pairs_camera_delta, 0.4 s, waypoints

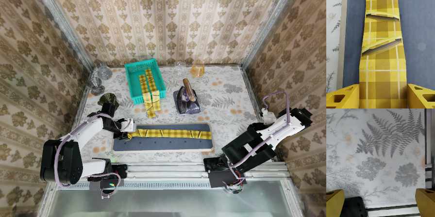R 474 125 748, 3 32 95, 99 9 -7, 75. L -187 135 857, 54 37 76, 5 88 -46, 44. Camera 852, -3 -50 -87

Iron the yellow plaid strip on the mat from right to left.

R: rotation rx=-0.1 ry=+0.0 rz=+0.0 grip=-1 | L: position x=-12 y=+20 z=+5 rotation rx=-3.0 ry=-0.1 rz=+2.2 grip=-44
